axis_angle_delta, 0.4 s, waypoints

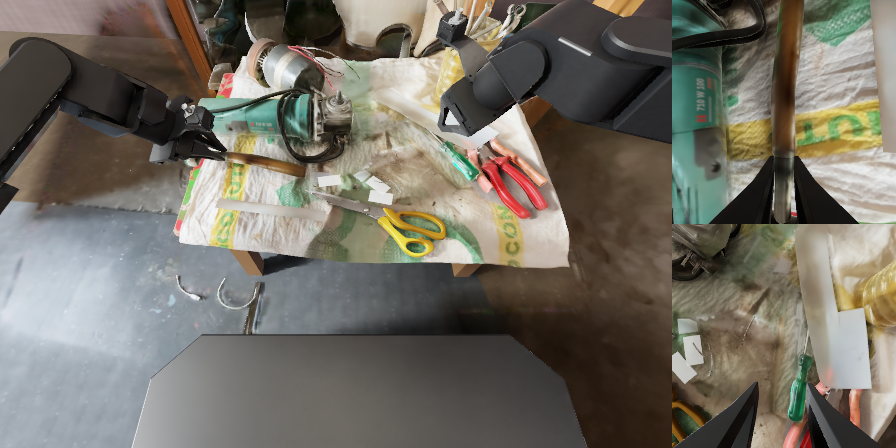R 591 -152 112, 43 18 -89, 59 -79 13, 37. L 589 236 40, 21 -55 -81, -92 16 -35, 15. Base. Camera 219 26 431, 50 1 -87, 0 -100 -1

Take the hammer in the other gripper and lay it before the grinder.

right position: 1.8 -2.9 -2.0; rotation: -0.22 -0.14 -0.96 8.4; gripper: 3.0
left position: -0.1 -0.7 -2.5; rotation: -0.74 0.59 -0.32 1.2; gripper: 0.0
base: 0.0 0.0 0.0
